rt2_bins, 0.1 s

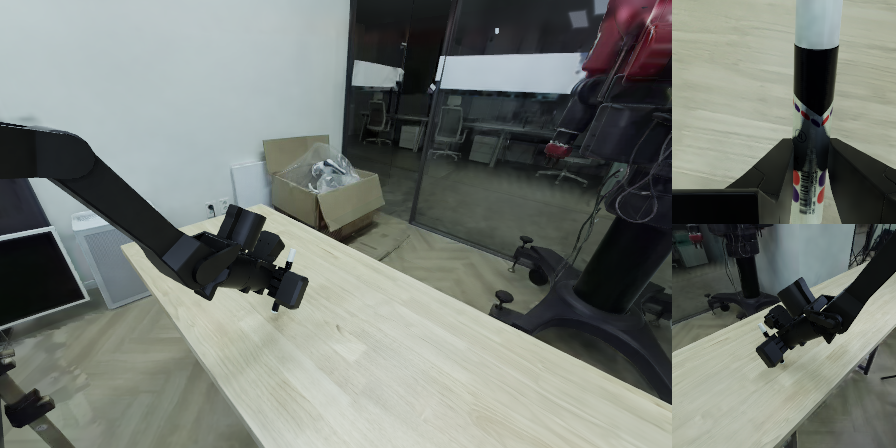R 503 101 84, 75 15 -65, 19 -98 0, 12. Camera 219 -275 462, 69 56 -45, 65 -76 5

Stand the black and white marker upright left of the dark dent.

0 130 128 129 130 121 128 236
